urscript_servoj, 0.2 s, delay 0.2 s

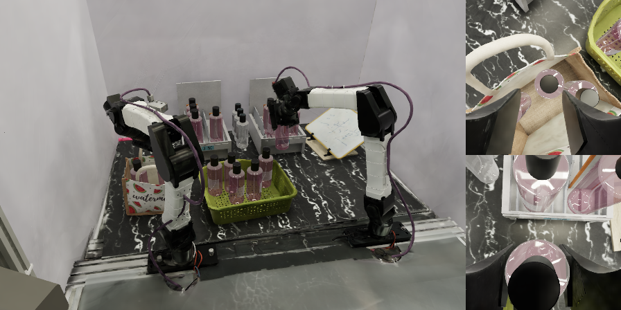R joints 31 105 89 -27 25 16, 451 -108 182, 79 -2 -61, 3 -100 8, 51. L joints 31 76 71 -58 46 58, 300 364 216, 65 -45 -61, -60 -80 -5, 47. Camera -653 264 776, 83 -14 -54, -16 -99 0
servoj([0.5362, 1.8396, 1.5613, -0.4664, 0.4307, 0.2795]) # right
rq_move(111) # right
servoj([0.5393, 1.3323, 1.2366, -1.0077, 0.8074, 1.0131]) # left
rq_move(122) # left

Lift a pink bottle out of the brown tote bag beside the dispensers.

servoj([0.5238, 1.8140, 1.5758, -0.3885, 0.4083, 0.2654]) # right
rq_move(229) # right
servoj([0.5362, 1.3661, 1.1995, -0.9845, 0.8643, 1.0183]) # left
rq_move(124) # left
